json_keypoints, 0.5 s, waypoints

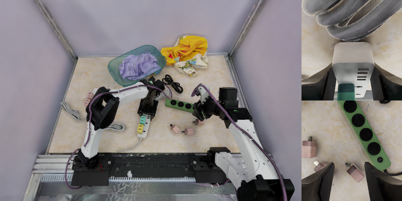R 232 -234 147, 53 52 -67, 70 -71 1, 52. L 250 28 17, -3 3 -100, -23 -97 -2, 49. Camera -112 -22 857, 49 3 -87, 0 -100 -3
{"right": {"points": [168.1, -295.7, 227.1, 207.2, -208.0, 146.6, 257.4, -259.0, 147.3]}, "left": {"points": [254.3, 25.0, 137.3, 242.3, -5.1, 16.7, 258.1, 61.8, 18.0]}}

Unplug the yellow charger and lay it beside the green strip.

{"right": {"points": [118.6, -168.2, 203.5, 155.7, -73.1, 131.0, 208.7, -120.6, 130.7]}, "left": {"points": [280.2, 58.3, 148.1, 285.3, 46.6, 28.0, 273.1, 70.4, 28.2]}}
